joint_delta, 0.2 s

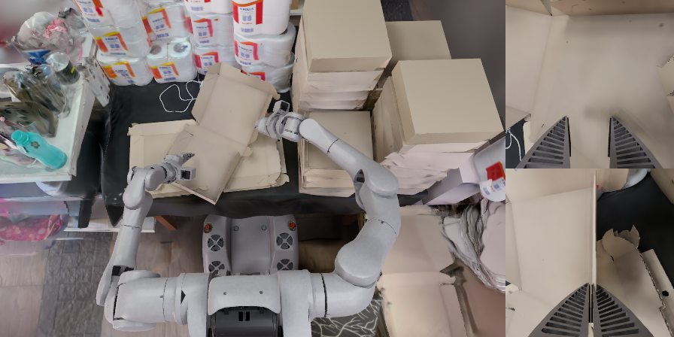R joints -26 -38 -78 -78 130 -21 -39, 663 -51 100, 45 33 -83, -18 -88 -44, 2. L joints 91 30 3 -106 51 -4 -64, 526 230 58, 49 -27 -83, -83 14 -54, 56. Camera -4 -19 1359, 36 0 -93, -3 -100 -1

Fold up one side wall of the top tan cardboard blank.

R500500500500500500500498 L499516512506493511515501
